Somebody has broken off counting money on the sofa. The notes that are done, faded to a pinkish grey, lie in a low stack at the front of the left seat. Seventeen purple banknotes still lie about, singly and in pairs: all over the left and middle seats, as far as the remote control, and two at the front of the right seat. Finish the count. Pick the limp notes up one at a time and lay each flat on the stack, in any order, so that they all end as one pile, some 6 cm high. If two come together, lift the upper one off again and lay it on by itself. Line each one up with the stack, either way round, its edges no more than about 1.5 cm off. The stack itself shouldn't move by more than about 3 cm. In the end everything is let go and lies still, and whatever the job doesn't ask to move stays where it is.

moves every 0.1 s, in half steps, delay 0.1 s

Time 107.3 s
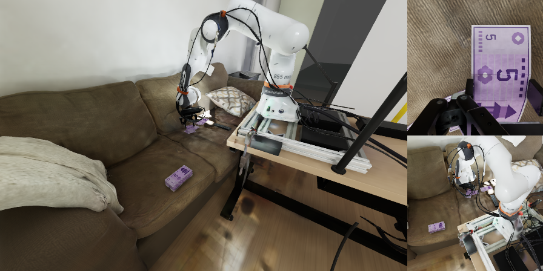C534 R468644490508600499408507462062e513483457

R510466321495402504490
R507468329495396504490
R504468334495392504490
R499468338495390504490
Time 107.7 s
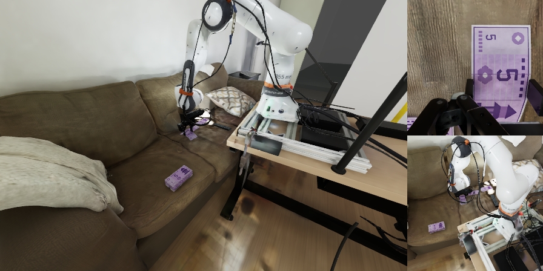C534 R468640461506600498438503422062e512475446

R496470339497386505490
R494472339498386506490
R494474339498386506490
R491474340500390507490
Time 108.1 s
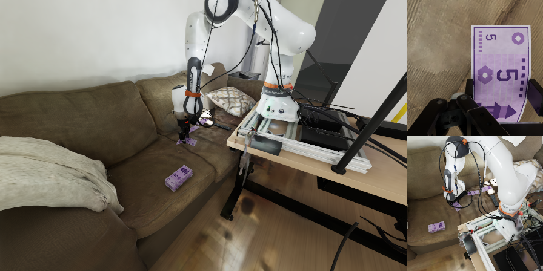C534 R467636432504600497490498400062e512471435

R488476340501392506490
R485476341501398506490
R485478341501402506490
R483484342504412505490
